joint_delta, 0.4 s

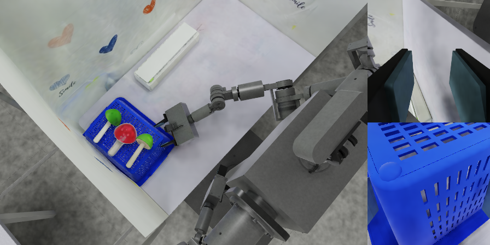R joints 126 -114 37 38 -135 23 -34, 392 145 73, 36 77 -53, 90 -43 -1, 82. L joints 112 64 -26 -120 2 23 97, 113 90 129, 31 -85 -42, -15 39 -91, 28. Camera 142 271 1234, 18 -19 -96, -72 -69 0

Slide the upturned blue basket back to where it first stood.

R471542505593452544540501 L500495500505495489500501
